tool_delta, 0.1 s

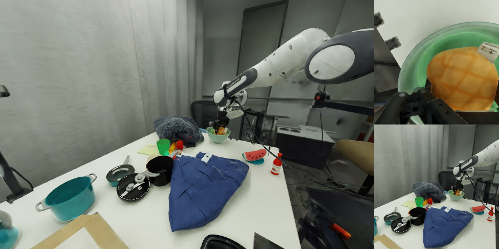R 228 335 790, -8 99 10, -80 0 -60, 73. Camera 410, 0 33 94, 100 1 0

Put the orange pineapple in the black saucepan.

R497499426501502500460
